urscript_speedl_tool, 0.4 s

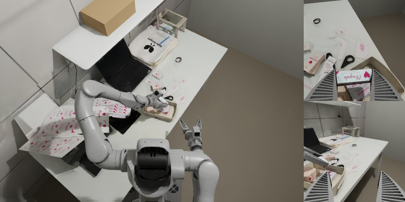R 261 1169 469, 0 38 92, 100 1 0, 119. L 92 1248 654, 52 74 43, 63 1 -78, 85. Camera 1374, 0 89 46, 100 0 0

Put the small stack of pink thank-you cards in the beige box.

speedl(in_tool([0.000, 0.000, 0.000, 0.00, 0.00, 0.00]), a=5) # right
rq_move(2) # right
speedl(in_tool([-0.005, 0.018, -0.007, -0.04, -0.01, 0.04]), a=5) # left
rq_move(119) # left
